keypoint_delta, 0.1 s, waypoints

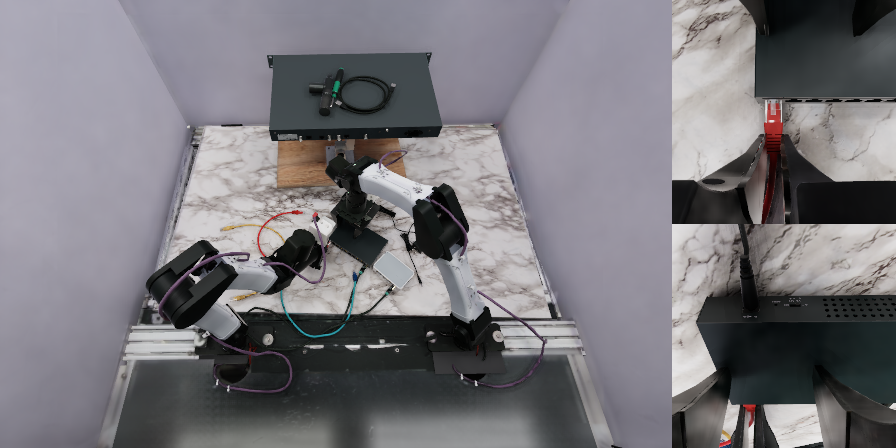R 38 894 490, 2 100 4, 81 1 -59, 59. L -39 906 428, 50 51 70, 82 -1 -58, 11. Camera 933, 0 87 49, 100 0 0

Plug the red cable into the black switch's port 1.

R495525491507506487515494484 L510489511498483513515484500
